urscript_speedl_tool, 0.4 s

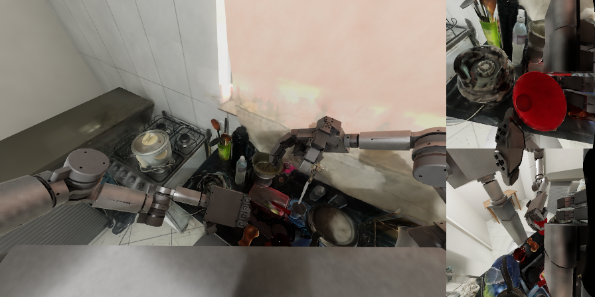R 233 411 282, -50 39 -77, -4 -90 -43, 107, tips -103 -22 158, -169 -135 148, -148 -159 148, -51 -80 42, -34 -101 42. L 10 696 236, -10 87 49, 91 -12 40, 69, tips -106 39 152, -144 126 142, -116 141 145, -46 83 41, -29 103 40. Base. Camera 894, -1 75 66, 100 1 0

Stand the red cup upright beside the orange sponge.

speedl(in_tool([0.000, 0.000, 0.000, 0.00, 0.00, 0.00]), a=5) # right
rq_move(90) # right
set_thumb([0.000, 0.000, 0.000]) # right
set_index([0.000, 0.000, 0.000]) # right
set_middle([0.000, 0.000, 0.000]) # right
set_ring([0.000, 0.000, 0.000]) # right
set_little([0.000, 0.000, 0.000]) # right
speedl(in_tool([-0.017, -0.006, 0.030, 0.00, 0.00, 0.00]), a=5) # left
rq_move(163) # left
set_thumb([0.000, 0.000, 0.000]) # left
set_index([0.000, 0.000, 0.000]) # left
set_middle([0.000, 0.000, 0.000]) # left
set_ring([0.000, 0.000, 0.000]) # left
set_little([0.000, 0.000, 0.000]) # left
set_base([0.000, 0.000, 0.000])
